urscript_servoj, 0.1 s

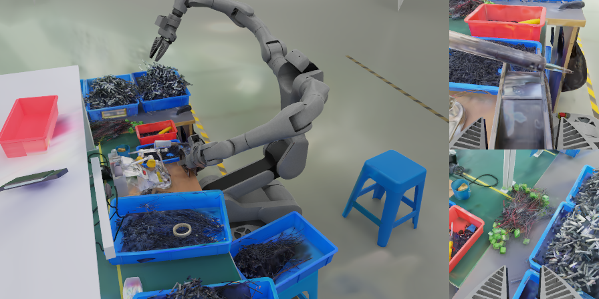R joints 92 -69 -158 -81 54 -56 62, 549 -514 341, 58 15 -80, 45 -88 16, 35. L joints -30 54 139 -91 -74 -4 -47, 545 63 58, 9 -78 -62, -99 -11 0, 80. Camera 888 1480 1112, -28 -77 -56, -94 34 0
servoj([1.6023, -1.1967, -2.7491, -1.4071, 0.9344, -0.9836, 1.0760]) # right
rq_move(181) # right
servoj([-0.5173, 0.9480, 2.4281, -1.5943, -1.2894, -0.0774, -0.8189]) # left
rq_move(85) # left

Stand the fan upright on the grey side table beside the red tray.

rq_move(179) # right
servoj([-0.5373, 0.9902, 2.4480, -1.6026, -1.2719, -0.0804, -0.8326]) # left
rq_move(173) # left
